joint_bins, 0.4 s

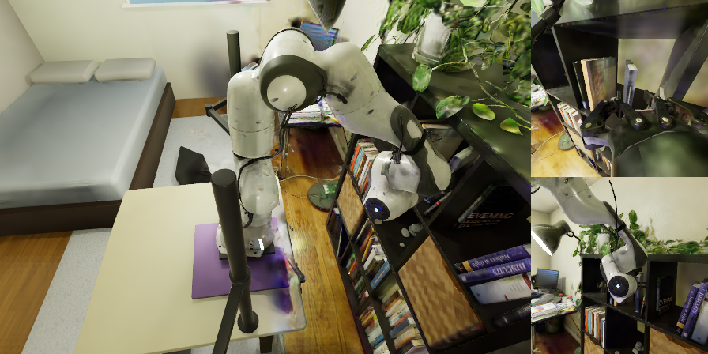R joints 4 -2 -16 -145 127 127 24, 601 0 549, 87 47 -17, 48 -87 6, 55. Camera -35 -528 1156, 8 69 -72, 99 -12 0

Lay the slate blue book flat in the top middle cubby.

130 132 130 132 137 131 128 157
